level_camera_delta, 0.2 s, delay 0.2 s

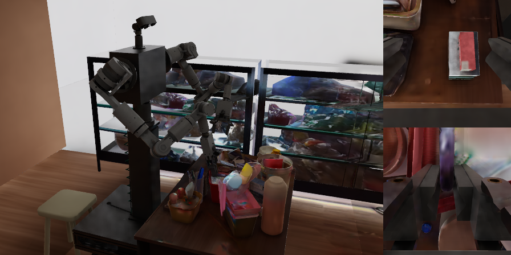R 117 825 1591, 23 97 -7, -29 0 -96, 12. L 171 765 1984, -19 84 -51, -94 0 35, 72. Camera 947, 0 34 94, 100 0 0

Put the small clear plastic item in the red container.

R501498500500500500515 L500500500500500500502
